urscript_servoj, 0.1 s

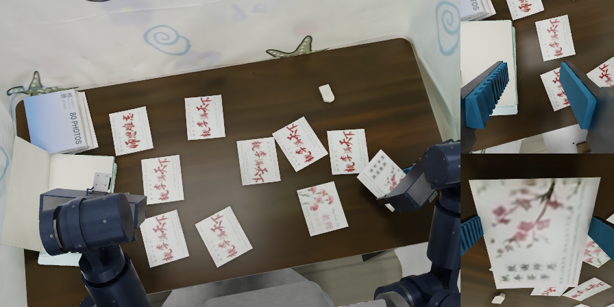R joints 115 -106 91 110 -6 -127 -35, 309 -382 67, 13 19 -97, -58 81 8, 90. L joints -103 -126 -67 126 -142 124 17, 353 208 225, 37 -10 -93, -26 -97 0, 42. Camera 82 31 1211, 31 -6 -95, -18 -98 0
servoj([1.9986, -1.8466, 1.5913, 1.9273, -0.1062, -2.2172, -0.6077]) # right
rq_move(5) # right
servoj([-1.8027, -2.1919, -1.1755, 2.2039, -2.4820, 2.1595, 0.2907]) # left
rq_move(138) # left

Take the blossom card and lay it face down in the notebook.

servoj([2.0123, -1.8218, 1.5697, 1.9358, 0.0467, -2.2338, -0.7926]) # right
rq_move(13) # right
servoj([-1.8108, -2.1801, -1.1327, 2.1827, -2.5008, 2.1708, 0.2267]) # left
rq_move(151) # left
